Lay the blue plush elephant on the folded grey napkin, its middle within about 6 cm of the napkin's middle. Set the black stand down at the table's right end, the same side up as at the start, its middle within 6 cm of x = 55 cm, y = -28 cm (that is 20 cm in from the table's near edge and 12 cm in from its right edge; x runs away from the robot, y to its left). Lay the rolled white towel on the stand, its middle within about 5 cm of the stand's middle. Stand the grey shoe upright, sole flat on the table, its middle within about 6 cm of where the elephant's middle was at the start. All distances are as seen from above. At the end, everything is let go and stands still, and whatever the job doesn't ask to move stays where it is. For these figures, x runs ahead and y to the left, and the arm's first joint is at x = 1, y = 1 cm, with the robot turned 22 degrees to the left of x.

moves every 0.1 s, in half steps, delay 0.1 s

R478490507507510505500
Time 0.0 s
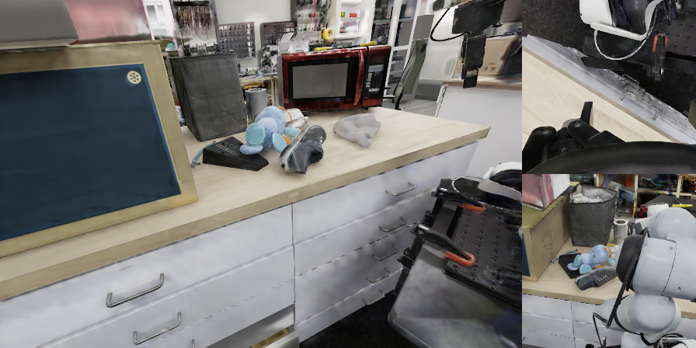C529 R624528388521598496442509419088e660433286

R456480514512522511500
R432470521520532516500
R416460527525538520500
R409454530528542522500
R406450530527544524500
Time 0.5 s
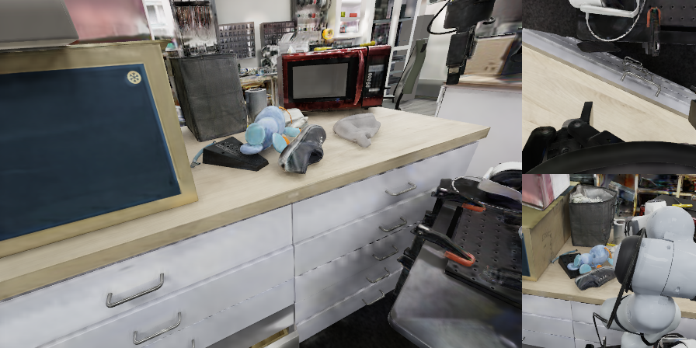C529 R615525391514599502430511429088e660433286

R407450528529546525500
R407450528529546525500
R409450527529546525500
R410452525527544524500
R437464517519532518500
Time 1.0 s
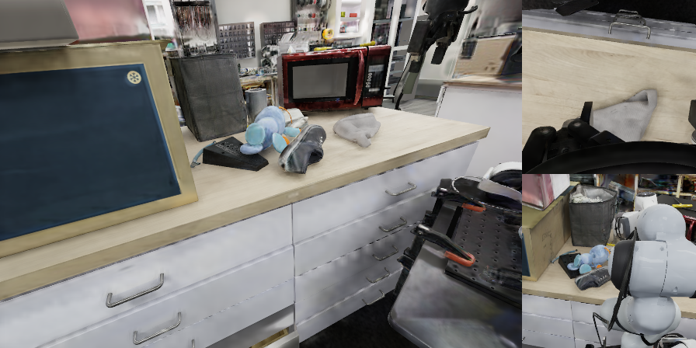C529 R598517397503599517412511454088e658433284

R444466517517530517500
R448468520517530517500
R448468520517528517500
R463474515513520514500
R468478514510518510500
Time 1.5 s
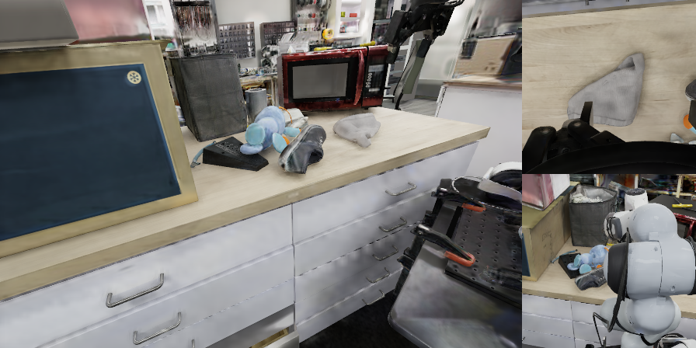C529 R588512400498596528405506471088e656433283

R473480515510518510500
R473480515509516508500
R474482513509514508500
R476484513507514507500
R476484513507512507500
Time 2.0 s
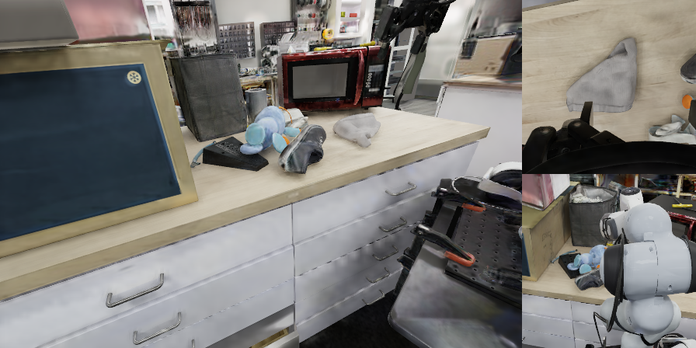C529 R583510401497594533402504480088e655433282

R476486513505512506500
R475486515504512508500
R481490514504510505500
R485492511502506504500
R489494509
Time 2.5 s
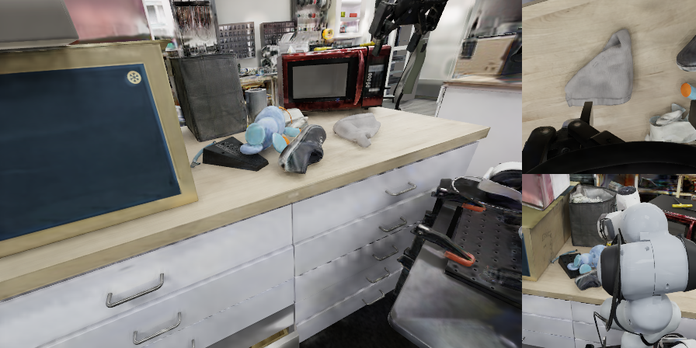C529 R581508402496593536401502485088e653432282

R492494509
R492494509
R492494509
R493496507
R497498505
hold
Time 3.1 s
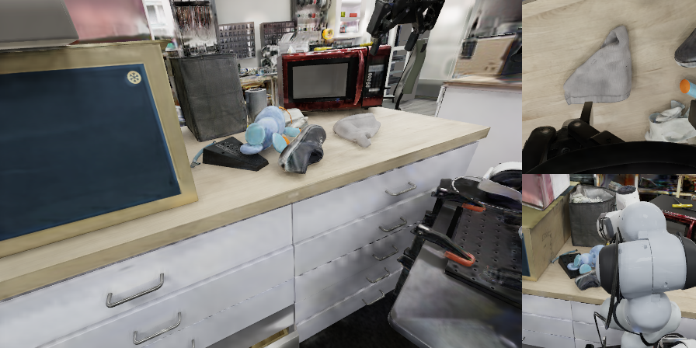C529 R580507403496593537401501486088e652432282

hold
hold
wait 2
R474504502499504502500
R451508505496508502500
R424514508493512500500
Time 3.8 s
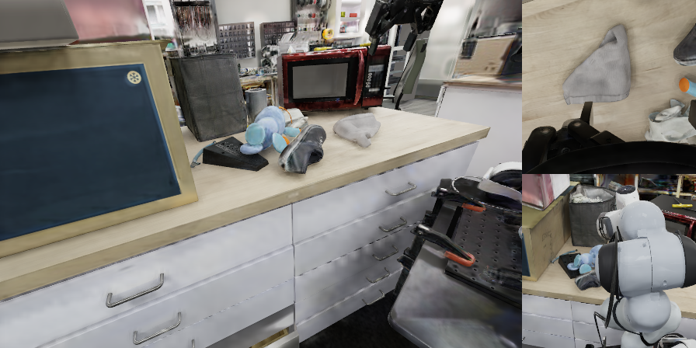C529 R578507403495593537401500488088e651431283

R409518512490514500500
R401520517488516499500
R427516518488512499500
R428516520488512499500
R426516519488514499500
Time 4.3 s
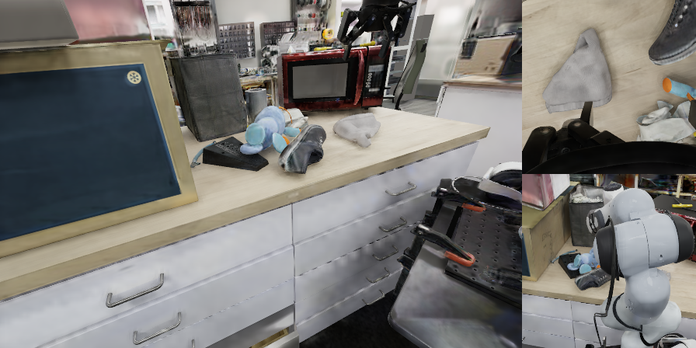C529 R563510404497594533400498496088e642426293

R414514516487516498500
R433512509489512498500
R432512511488514496500
R432512511488516496500
R422512511486516495500
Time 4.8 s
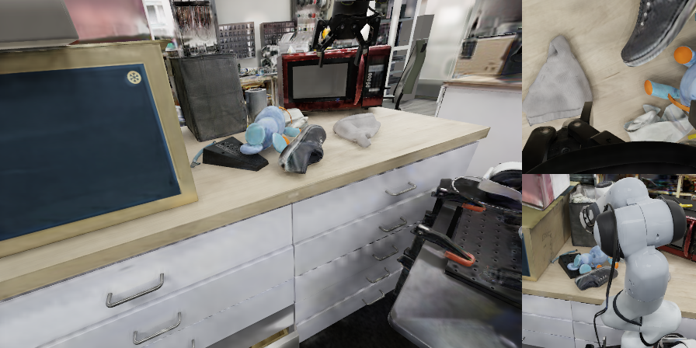C529 R548513406497596529400496504088e633423305

R439510511490512493500
R437512514490512493500
R434512518490514493500
R424512518490516493500
R443510516491512492500
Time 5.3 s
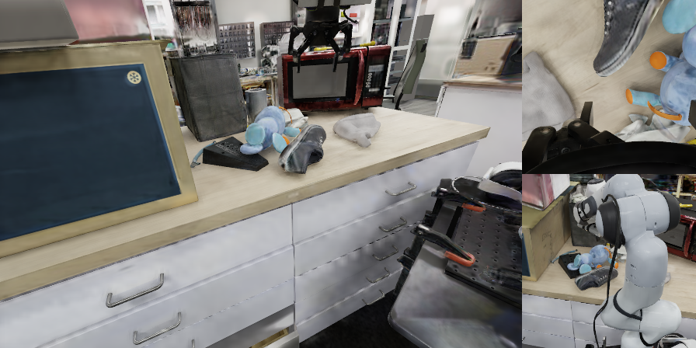C529 R534515407498598522401495512088e625423318

R439514518491514492500
R433516519491516492500
R421518519488518492500
R438514516491514492500
R435522516494510491500
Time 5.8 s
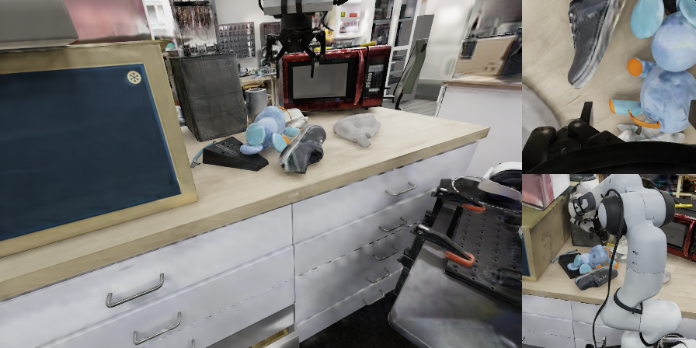C529 R520518409500599516403496522088e617426331

R436528519497506491500
R434530518498506492500
R443528516498504492500
R455528515501502491500
R467526516501502491500
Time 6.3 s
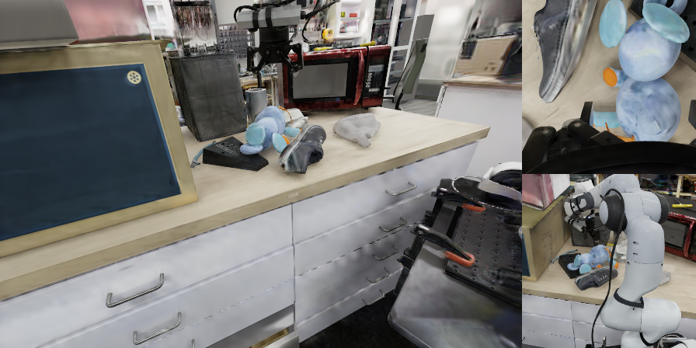C529 R507524411500599512404497526088e609431342

R476522513504500491500
R484518513504500491500
R489514509504500491500
R493512510504500491500
R496510509504500491500
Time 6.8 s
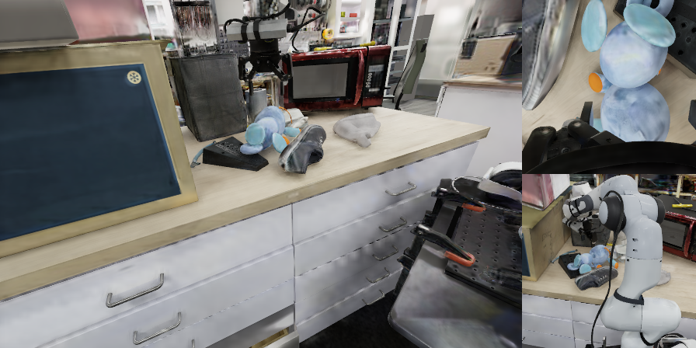C529 R501528413500599511404497527088e604435348

R496510509504500491500
R496510509504500491500
R502508508504500491500
R505504506505500489500
R509500504505500489500
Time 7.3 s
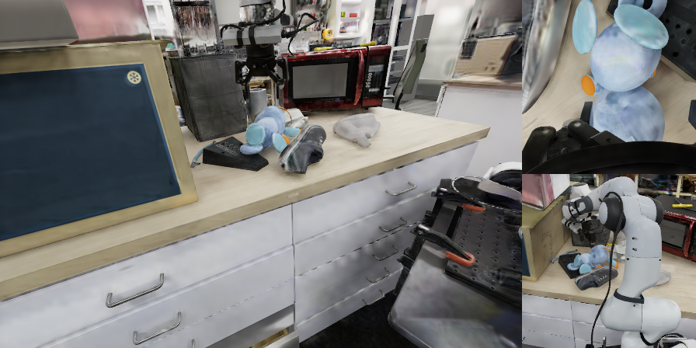C529 R499530414500599511404497527088e602437350

R512498504505500489500
R512496504507500490500
R514496505507500490500
R511498502505500493500
R507498500
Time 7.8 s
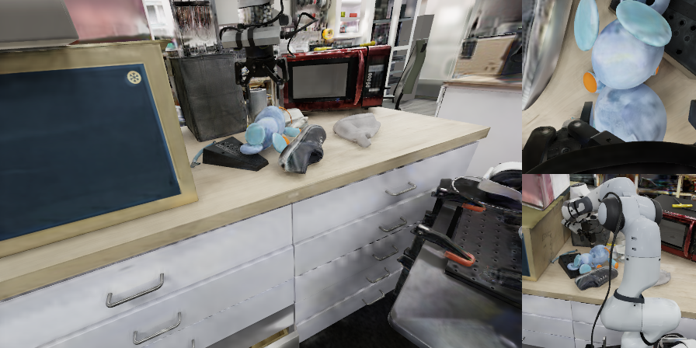C529 R499531414502599512404499527088e601438350

R506498502
R504498501
hold
hold
hold
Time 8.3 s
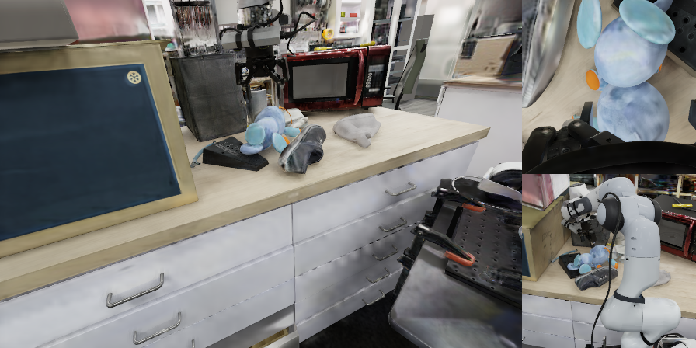C529 R500531415504599513404500527088e601438350

R501524503
R501548506500498500500
R500576510500496500500
R496598512
R493604514
R492600512
R490592510
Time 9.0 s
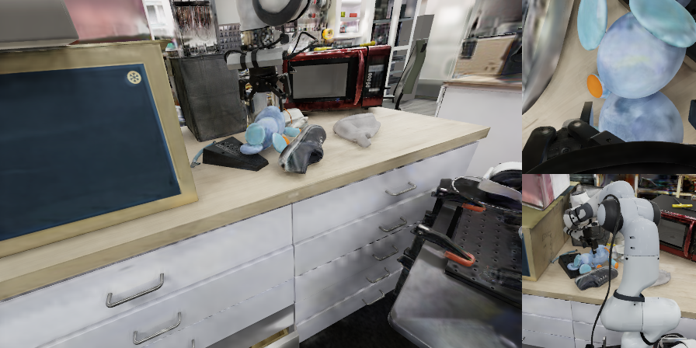C529 R501543416506599513403503526088e598441353

R492584509
R491566506
R491552506
R491532503501498506467
R492518502501498506467
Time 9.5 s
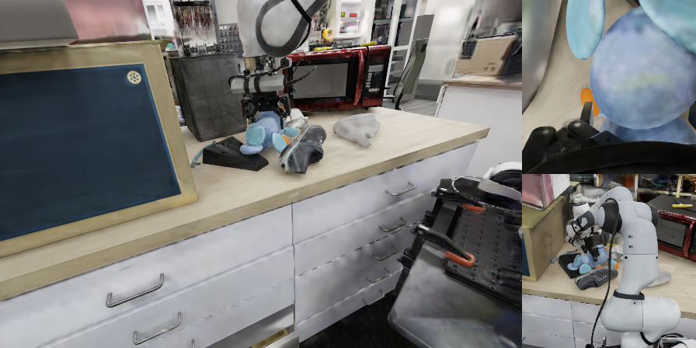C529 R501555418506599512403503525086e596445356

R492510502501498506470
R493508500501498506480
R493508500501498506491
R494510498
R496510499
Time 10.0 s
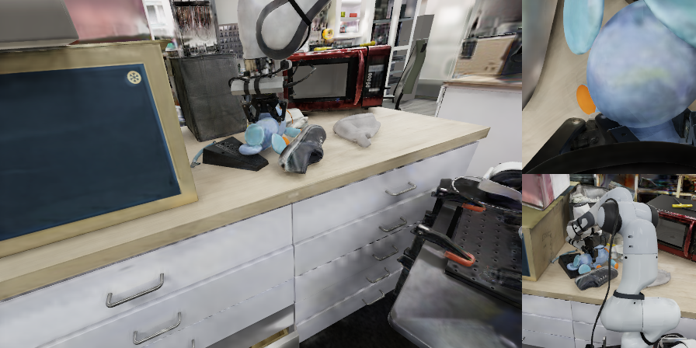C529 R501556418505599513403502525055e595445357

R498510499
R499508497
R502506497
R502504497
R502502497
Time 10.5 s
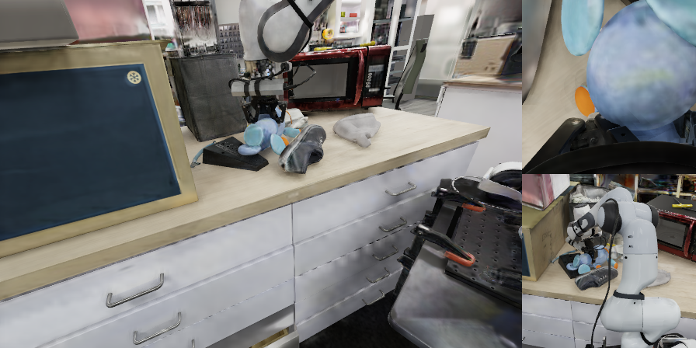C529 R500557419503599513403500525055e595445357

R502482497
R501462498
R503424499
R504390498
R517362500
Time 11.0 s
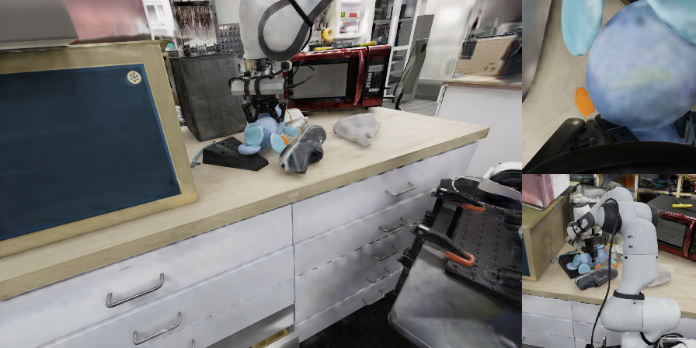C529 R500555419503599514403499524055e596444356

R529346500
R551360504
R566382507
R553420500
R539452493495500497500
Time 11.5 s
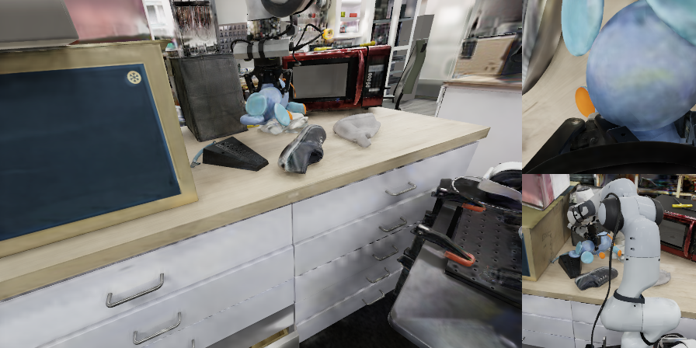C529 R505534422502599516403499525055e602438350

R521472483495500497500
R511482481494498498500
R507480483494498498500
R507476486
R507476490
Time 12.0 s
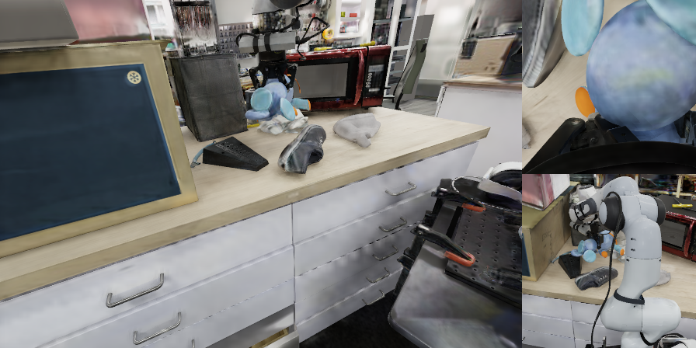C529 R508532422503599515403500524055e604436349

R505478493
R501486498
R500496500
R498504503
R498506503
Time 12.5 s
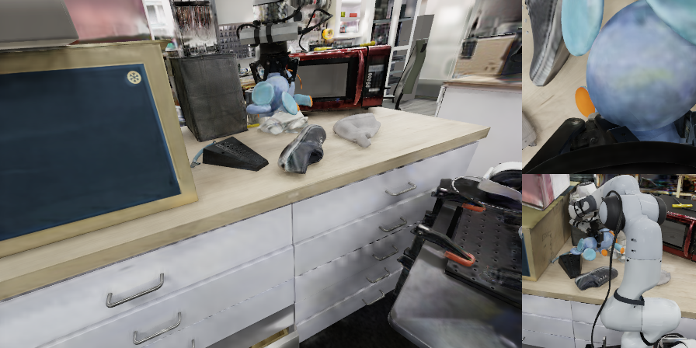C529 R509529420504599513403500524055e605435347

R496506502
R496506502
R496506502
R496506502
R496506502
R496504502
R495500504
R495498504
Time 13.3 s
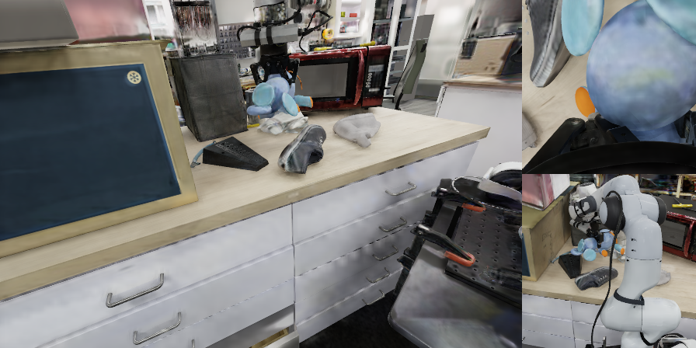C529 R509530420504599513403501524055e605435348

R495498504
R496498502
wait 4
R524500504
R549500507
R578500510
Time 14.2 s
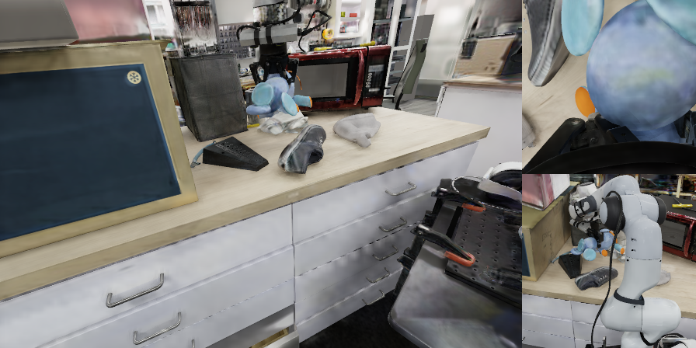C529 R509530421504599513403500524055e605435348

R602500510500498500500
R616496508502496501500
R595492500
R595490496506498502500
R598492495506496502500
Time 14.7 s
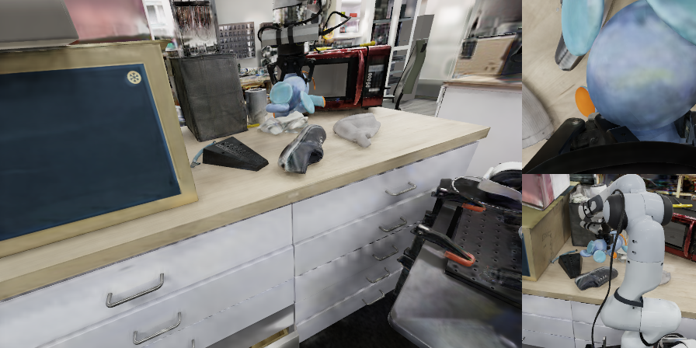C529 R523531425504599511403502523055e611432345

R609494497506496502500
R593494496
R595494496
R598494495503498502500
R607496496
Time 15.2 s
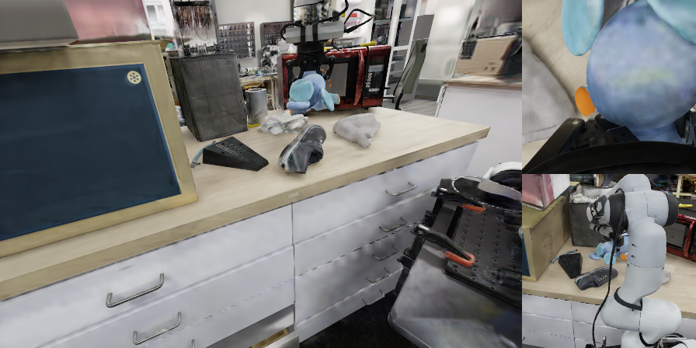C529 R537530427504599512402502521055e617428339

R590496497
R592494498505498503500
R594494497505496503500
R604496497506496502500
R587496494506498502500
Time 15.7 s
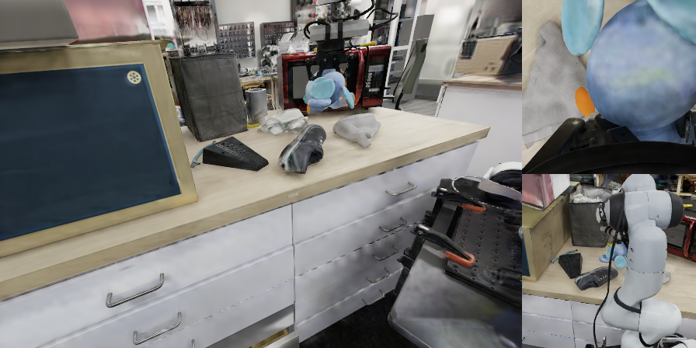C529 R552531429504599511402502519055e622426334

R589496494
R592494493505498503500
R602494497503496502500
R586494496
R586496496505498503500
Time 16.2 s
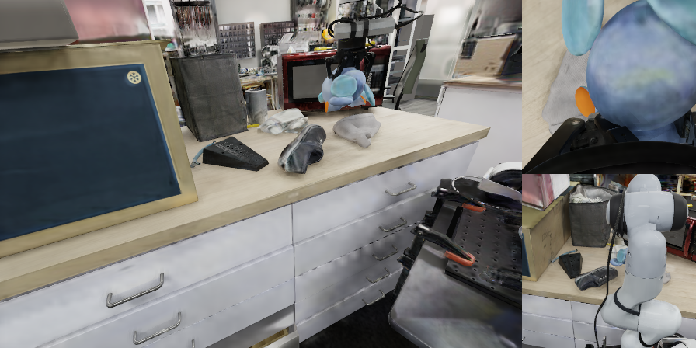C529 R567531431504599511402502517055e626424329

R588500495505496503500
R600504496505496503500
R581502495505498503500
R573520492505498503500
R566540492505498503500
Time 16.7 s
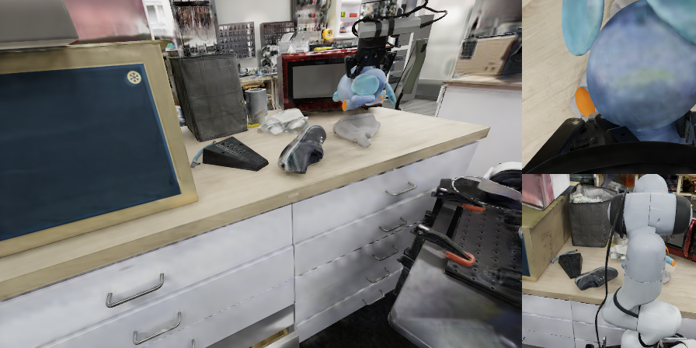C529 R582532433503599511401502515055e629423326

R560548490
R544562489
R527570489
R513574492
R508574496
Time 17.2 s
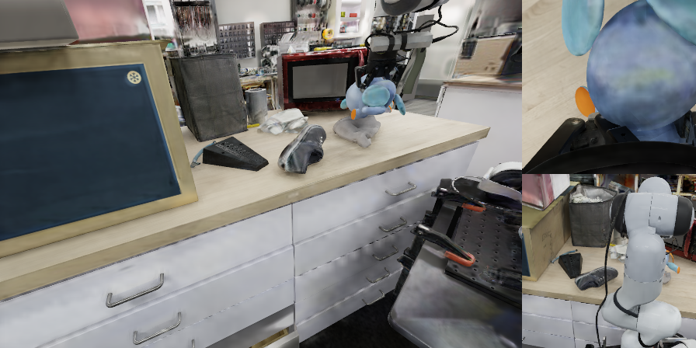C529 R589541433502599512401500515055e630423327

R508562498
R510550500
R512532501
R514516500
R514506500507500497533
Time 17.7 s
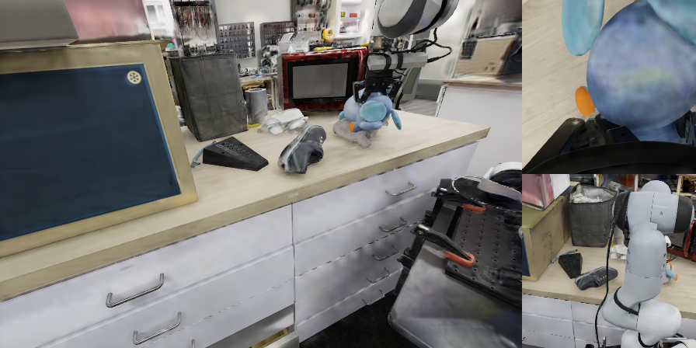C529 R589551432501599511401499514055e628424332

R514502500507500497533
R514502497505502496530
R514502497504502498520
R513502495504502498511
R509502494
